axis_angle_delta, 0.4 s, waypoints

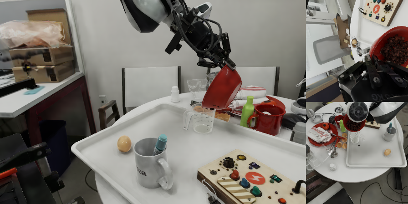R 711 -52 238, 14 -76 -64, -12 63 -77, 4. Camera 159 -364 396, 58 72 -39, 76 -65 -6

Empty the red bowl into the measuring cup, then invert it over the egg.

position: -0.2 0.5 0.7; rotation: -0.97 -0.03 -0.22 5.0; gripper: 0.0
